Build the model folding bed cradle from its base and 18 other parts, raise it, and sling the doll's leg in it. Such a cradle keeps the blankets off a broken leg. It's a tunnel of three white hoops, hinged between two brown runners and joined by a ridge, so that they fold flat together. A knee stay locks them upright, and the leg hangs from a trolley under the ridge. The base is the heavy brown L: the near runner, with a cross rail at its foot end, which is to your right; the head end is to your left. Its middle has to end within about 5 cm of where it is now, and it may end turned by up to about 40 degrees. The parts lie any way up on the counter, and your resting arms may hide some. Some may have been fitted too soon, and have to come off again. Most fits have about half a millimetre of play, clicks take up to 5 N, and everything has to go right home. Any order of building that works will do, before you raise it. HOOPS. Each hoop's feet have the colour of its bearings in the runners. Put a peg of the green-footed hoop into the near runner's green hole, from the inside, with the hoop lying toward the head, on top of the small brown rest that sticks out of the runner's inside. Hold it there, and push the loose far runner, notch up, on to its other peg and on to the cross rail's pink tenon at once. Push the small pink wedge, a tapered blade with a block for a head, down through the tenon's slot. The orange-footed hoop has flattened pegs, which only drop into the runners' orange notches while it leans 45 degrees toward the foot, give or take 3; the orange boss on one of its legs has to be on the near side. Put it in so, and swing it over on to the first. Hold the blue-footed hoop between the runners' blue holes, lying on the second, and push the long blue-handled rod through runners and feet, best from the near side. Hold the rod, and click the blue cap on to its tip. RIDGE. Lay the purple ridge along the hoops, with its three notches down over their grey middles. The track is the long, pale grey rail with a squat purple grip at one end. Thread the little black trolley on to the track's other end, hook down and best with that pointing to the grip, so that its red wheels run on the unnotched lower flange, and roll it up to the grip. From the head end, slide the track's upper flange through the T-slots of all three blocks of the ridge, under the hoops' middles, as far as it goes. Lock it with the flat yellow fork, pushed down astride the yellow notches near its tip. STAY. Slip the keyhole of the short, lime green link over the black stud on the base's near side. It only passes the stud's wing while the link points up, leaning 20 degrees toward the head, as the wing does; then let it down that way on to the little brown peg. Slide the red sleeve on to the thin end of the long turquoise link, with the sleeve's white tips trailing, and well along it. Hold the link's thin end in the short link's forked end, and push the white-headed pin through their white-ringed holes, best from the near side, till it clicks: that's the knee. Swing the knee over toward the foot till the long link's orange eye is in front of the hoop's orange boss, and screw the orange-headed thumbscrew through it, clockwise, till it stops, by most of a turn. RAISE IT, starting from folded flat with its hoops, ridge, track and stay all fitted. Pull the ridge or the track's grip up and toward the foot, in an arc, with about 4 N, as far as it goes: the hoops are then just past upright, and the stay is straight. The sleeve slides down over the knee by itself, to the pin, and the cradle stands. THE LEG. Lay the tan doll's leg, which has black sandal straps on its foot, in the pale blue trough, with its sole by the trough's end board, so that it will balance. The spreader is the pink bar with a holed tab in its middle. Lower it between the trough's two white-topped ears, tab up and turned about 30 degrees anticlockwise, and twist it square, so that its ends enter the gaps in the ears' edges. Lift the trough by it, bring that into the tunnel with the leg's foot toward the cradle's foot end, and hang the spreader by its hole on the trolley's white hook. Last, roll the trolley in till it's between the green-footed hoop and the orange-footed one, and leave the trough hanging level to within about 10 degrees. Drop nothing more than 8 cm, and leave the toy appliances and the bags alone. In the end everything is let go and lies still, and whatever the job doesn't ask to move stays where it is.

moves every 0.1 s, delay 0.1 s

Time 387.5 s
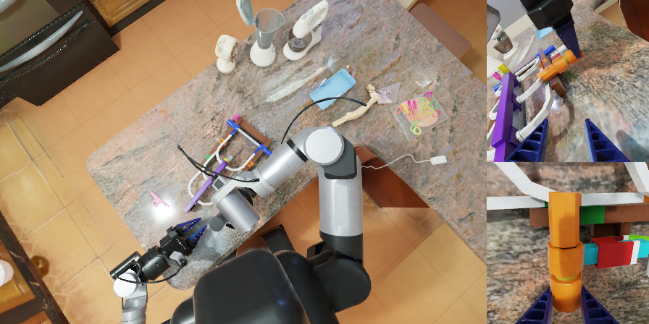C580 R503731261502599514562488577026e547635284 L467724238578514561547552429035e428698131

R499500499484501512490
R499500499484501513490
R499500499484502513490
R499499499484502512490
R499500499484501512490
